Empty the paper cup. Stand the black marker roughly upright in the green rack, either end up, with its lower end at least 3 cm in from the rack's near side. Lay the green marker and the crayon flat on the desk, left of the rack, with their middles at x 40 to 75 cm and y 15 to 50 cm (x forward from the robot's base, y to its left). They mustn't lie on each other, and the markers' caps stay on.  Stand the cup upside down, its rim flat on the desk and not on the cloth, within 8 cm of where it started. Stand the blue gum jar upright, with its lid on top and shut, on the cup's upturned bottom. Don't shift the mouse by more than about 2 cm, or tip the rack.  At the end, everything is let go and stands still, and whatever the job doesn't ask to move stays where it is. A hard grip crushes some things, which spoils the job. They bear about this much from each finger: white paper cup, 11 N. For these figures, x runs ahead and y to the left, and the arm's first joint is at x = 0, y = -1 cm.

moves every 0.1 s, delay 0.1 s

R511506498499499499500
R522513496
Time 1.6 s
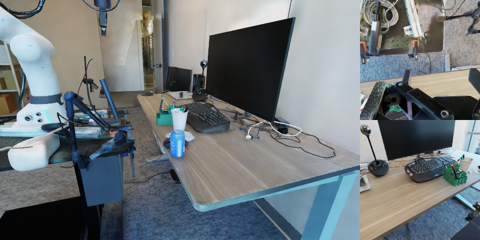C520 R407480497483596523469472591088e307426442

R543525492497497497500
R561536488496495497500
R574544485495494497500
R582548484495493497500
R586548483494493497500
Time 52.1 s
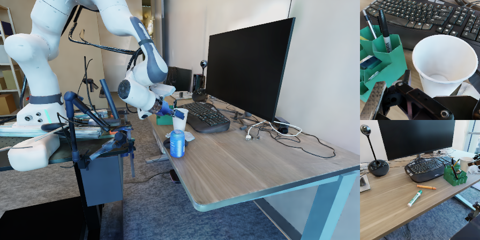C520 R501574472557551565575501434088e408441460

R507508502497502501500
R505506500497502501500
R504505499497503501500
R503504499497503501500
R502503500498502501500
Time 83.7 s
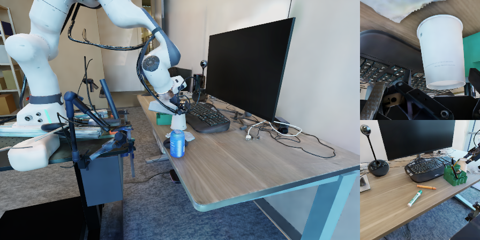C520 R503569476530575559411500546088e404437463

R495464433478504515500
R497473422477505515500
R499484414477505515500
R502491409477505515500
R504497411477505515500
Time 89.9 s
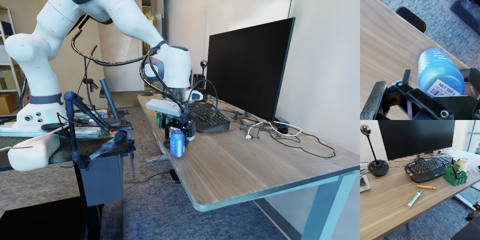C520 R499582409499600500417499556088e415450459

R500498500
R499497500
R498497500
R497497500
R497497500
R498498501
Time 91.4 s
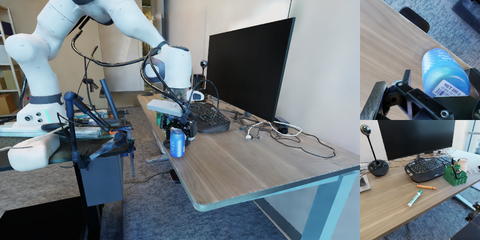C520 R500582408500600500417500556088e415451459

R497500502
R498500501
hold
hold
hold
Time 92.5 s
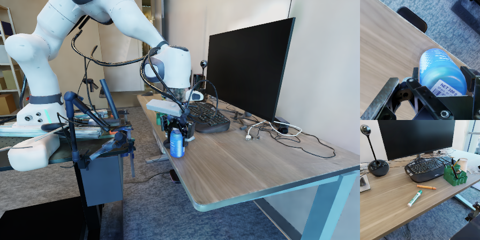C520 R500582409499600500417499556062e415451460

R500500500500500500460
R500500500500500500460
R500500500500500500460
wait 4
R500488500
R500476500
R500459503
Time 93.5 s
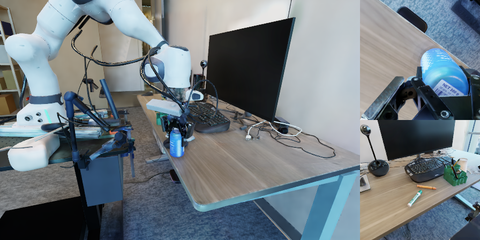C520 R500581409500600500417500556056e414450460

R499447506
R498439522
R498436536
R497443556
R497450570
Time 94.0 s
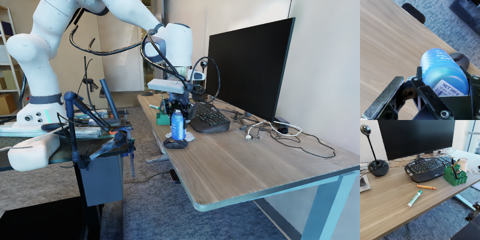C520 R501563414500600501416500554056e407441462

R496461580
R496470583
R496477583499503501490
R497482582499503501490
R498486580499503501490
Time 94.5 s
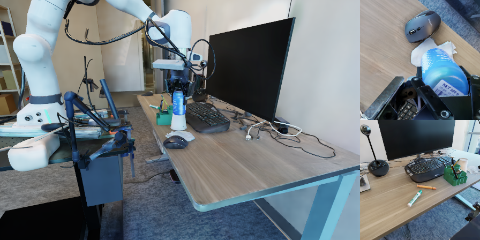C520 R501550442500600501416499554056e397432469

R500489579499503500490
R501493569499503500490
R502497560498503500490
R502499542498503500490
R504500529498503500490
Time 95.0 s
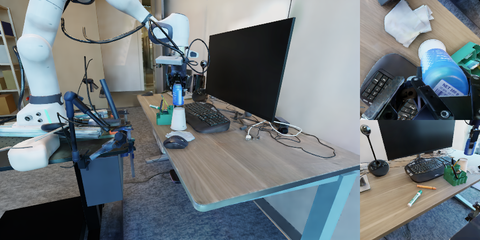C520 R500547473499600502416498554056e392430476

R506499513498502500490
R507499504498502500490
R508498499498502499490
R508498498498503499490
R508498498498503499490
R508498498498502499490
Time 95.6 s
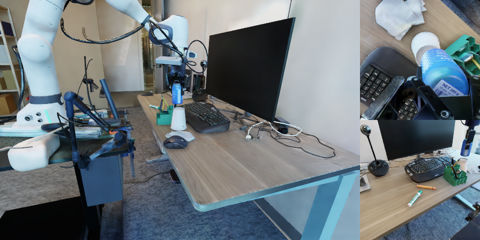C520 R499548480498600502416498555056e392430478

R508498499
R508499499
R506501500
R504502500
R502503499
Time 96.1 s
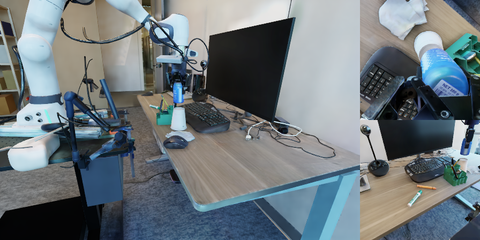C520 R501546480500600501417499556056e392430478

R501503499
R501502500
hold
hold
hold
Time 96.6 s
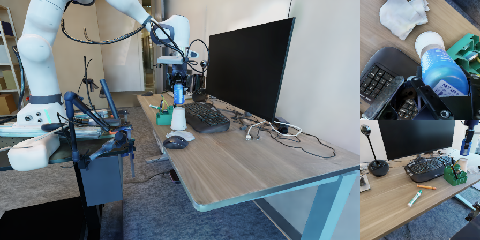C520 R502547480499600500417499556056e393431478

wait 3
R498504499
R498509499
R498514499
R498518499
R499519500
R500518500
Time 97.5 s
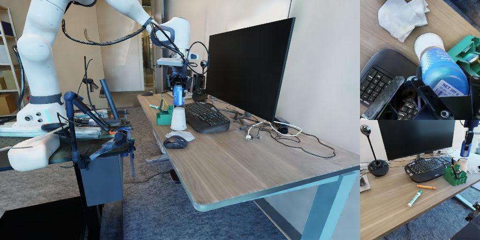C520 R501550480498600500417499556056e394432479

R502513501
R502508501
R502504502
R502502502502500498490
R502502502502500498490
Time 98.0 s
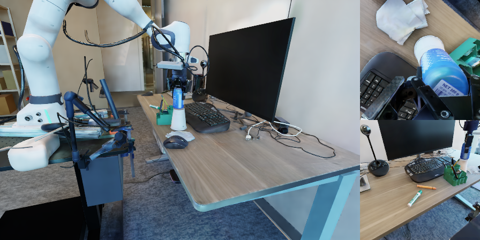C520 R501553479497600499417498556056e395433479

R502502502502500498490
R502502502
R500503501
R499503500501500499532
R498502500501500500532
R498501500500500500533
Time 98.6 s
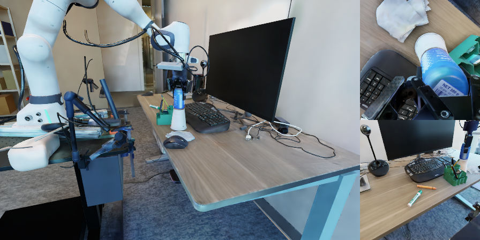C520 R501554480499600500417499556060e396433479

R499500500500500500524
R499499501500500500516
R499499500500500500507
hold
hold
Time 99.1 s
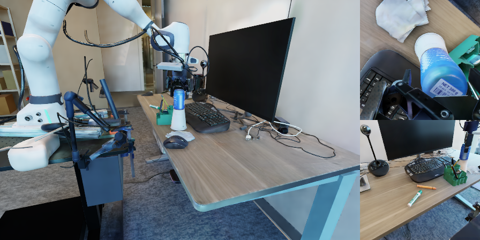C520 R501554480499600500417499556088e395433479

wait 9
R499488500
R499477500
R499461500
R497449499
R488442496
R481439493498501502500
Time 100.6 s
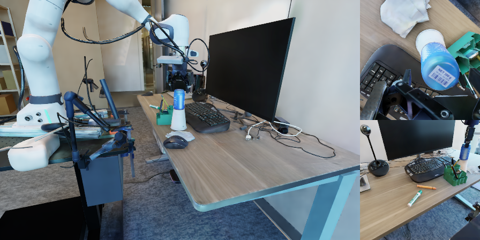C520 R502547480501600502417500555088e392430477

R474445492498501503500
R469453491498502503500
R470467492498502503500
R474477493498502503500
R481488495498502503500
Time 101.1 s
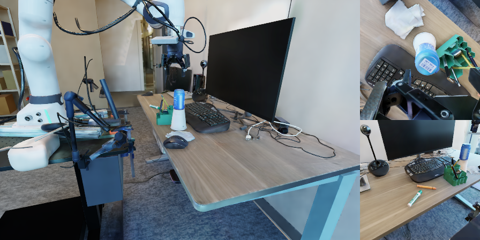C520 R496526478501600502416500555088e381422470

R487495496498502503500
R492499497497502502500
R494501497497502502500
R496500497497502502500
R497499497497502502500
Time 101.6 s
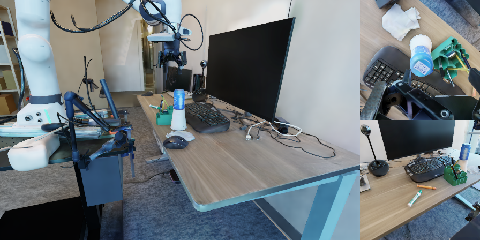C520 R492524478501600503416499555088e378420467

R498499497498502502500
R499499498
R500498498
R501498499
R502498500
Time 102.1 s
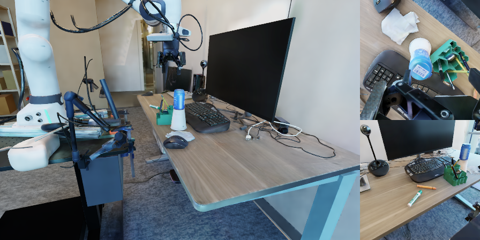C520 R491524477499600501417499556088e377420468

R502498500
R502499500
R502500500
hold
hold
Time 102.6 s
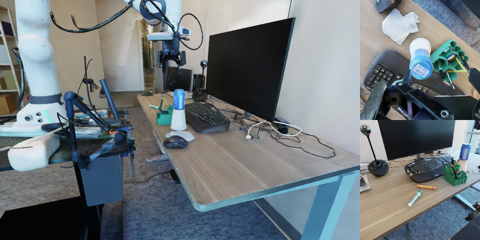C520 R491524477499600501418499557088e377420468

hold
hold
hold
hold
hold
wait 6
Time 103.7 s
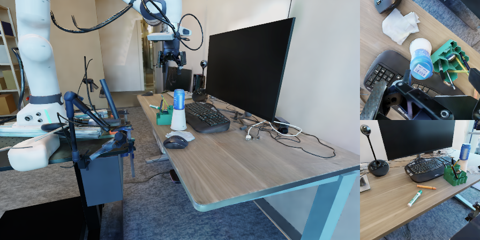C520 R492524477499600501418499557088e378421468

hold
hold
hold
hold
hold
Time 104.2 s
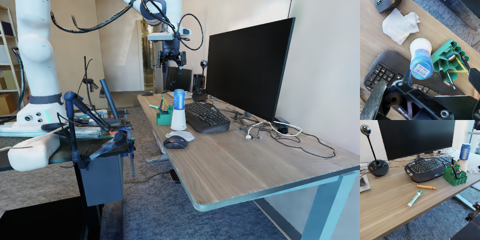C520 R492524477499600501418499557088e378421468

hold
hold
hold
hold
hold
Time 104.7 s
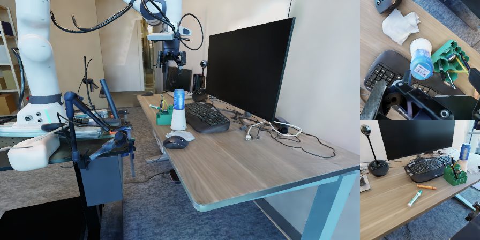C520 R492524477499600501418499557088e378421468

done
